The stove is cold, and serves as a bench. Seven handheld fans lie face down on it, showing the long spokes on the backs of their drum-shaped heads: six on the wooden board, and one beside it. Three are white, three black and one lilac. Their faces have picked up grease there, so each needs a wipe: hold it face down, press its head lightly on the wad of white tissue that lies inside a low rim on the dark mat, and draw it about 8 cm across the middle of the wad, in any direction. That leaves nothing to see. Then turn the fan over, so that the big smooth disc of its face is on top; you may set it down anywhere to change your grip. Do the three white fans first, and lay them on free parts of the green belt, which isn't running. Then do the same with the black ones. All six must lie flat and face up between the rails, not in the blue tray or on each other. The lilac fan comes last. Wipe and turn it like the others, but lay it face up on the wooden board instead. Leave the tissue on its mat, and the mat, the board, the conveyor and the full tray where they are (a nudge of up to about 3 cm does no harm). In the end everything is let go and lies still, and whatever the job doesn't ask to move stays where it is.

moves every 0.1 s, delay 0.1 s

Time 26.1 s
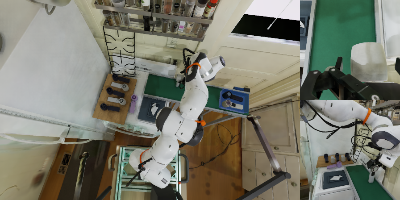C572 R555738368445583512523501597086e530649262

hold
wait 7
R499500499500500499460
R499500499500500499460
R500499499500500499460
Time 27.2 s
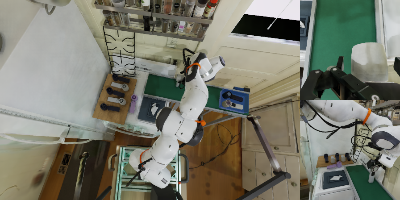C572 R555738368445583512523501597078e530649262

R500499500501500499460
R500499500501500499460
R500499500501500499460
R501499501500501499460
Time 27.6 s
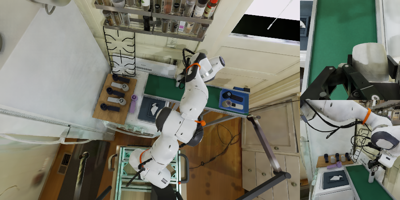C572 R555738368445583512523501597056e529648262

R501499501500501499460
R501499502
hold
hold
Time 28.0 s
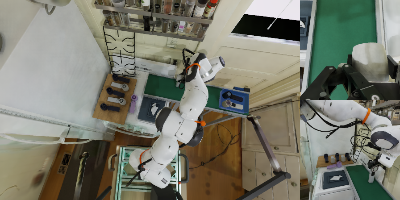C572 R555737368445583513523500597056e529648262

hold
R505489499498500492490
R510477498496500484490
R522477494494500478490
R531480491493501475490
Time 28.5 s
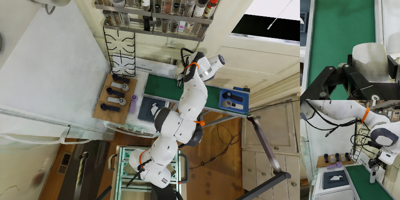C572 R557735368452587512523500597056e527646261

R540491488493501474490
R546502486493501474490
R548511485493501474490
R548515485493501474490
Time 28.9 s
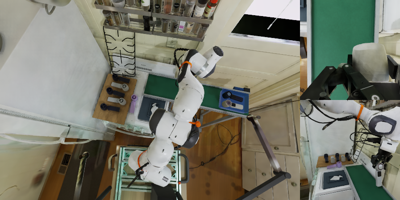C572 R568731365477597506523499597056e522643260

R547517486492501474490
R545516486492501474490
R545517487493501474490
R546517488493500474490
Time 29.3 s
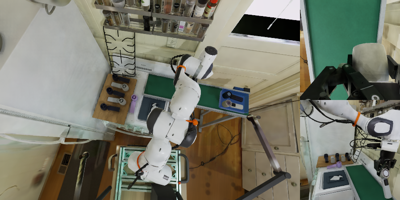C572 R582735362503600500523500597056e520642261

R546519488493500474490
R547521488493500474490
R545527491493500474490
R543533493493500473490
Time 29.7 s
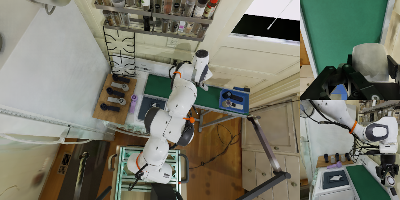C572 R595740357528596494524499597056e517643262

R538537495492500472490
R533539498492500472490
R523528501494499480490
R517525504495499482490
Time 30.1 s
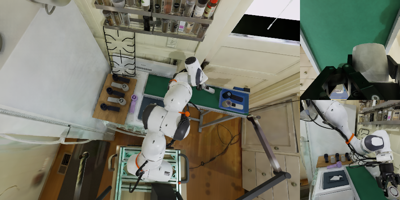C572 R604752354553584487524500597056e513647268

R516520505496499483490
R515518504496499482490
R513517504496499484490
R511516505496499487490
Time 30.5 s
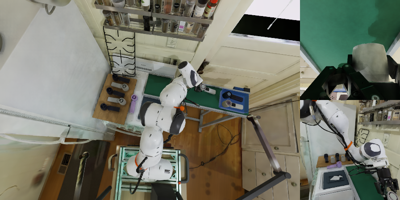C572 R606758353564575484525500597056e510652273

R511513506497499490490
R511510507497498491490
R512508507498498492490
R512509507498498492490
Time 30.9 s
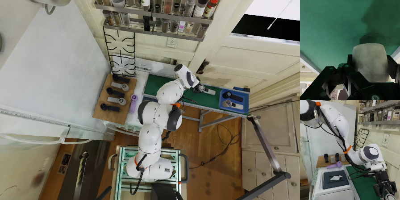C572 R606761353568572483525500597056e508655276

R512510507498498492490
R511509507497498493490
R510507507497499494490
R511505507498499495490
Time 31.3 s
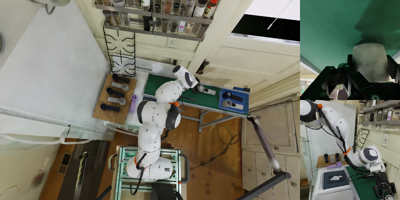C572 R606763353570569482525500597056e507656278

R511504507498499495490
R511504507498499495490
R511504507498499496490
R510504506498499496490
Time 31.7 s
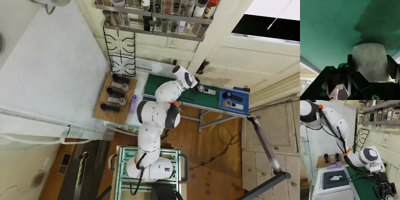C572 R607763353571568482524500597056e507657278

R509504505498499497490
R500500500500500500490
hold
R500495500
R500495500
R500494500500500500516
R500494500499500500516
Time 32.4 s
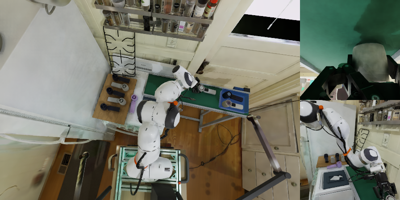C572 R607763354572568482524500597056e507657278

R499471500500500506516
R498448500502500512510
R483436500503500518500
R468432498504500522500
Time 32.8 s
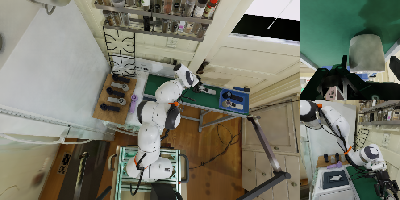C572 R608758355569570483525499597072e507655276

R452451497503500521500
R442473497502499518500
R439493495501499516500
R438504494500499515500
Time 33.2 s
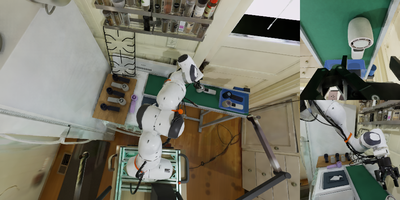C572 R599742357558580487526497597072e508645268

R440506493500500514500
R442502493500500513500
R441499493500500513500
R440497492500500513500
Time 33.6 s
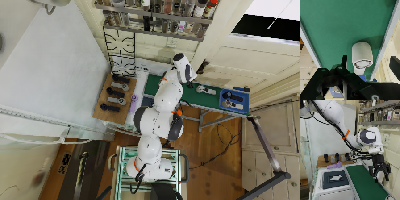C572 R582745358548587488526498597072e505641264

R442496492501500512500
R441496492501500512495
R441496491501501512495
R442496491501501512500
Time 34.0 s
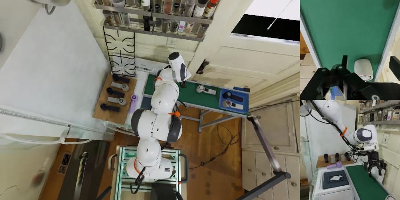C572 R570745360541590490526499597069e503639262

R441496491501501512500
R441497492501502512500
R442497491501502512500
R442496492501502512500
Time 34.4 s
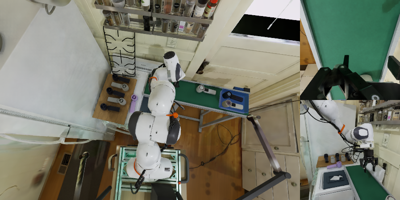C572 R553745361532594492527499596066e501637259

R442496492501501512500
R443496491501501511500
R443496491501501511500
R442496491501502511500
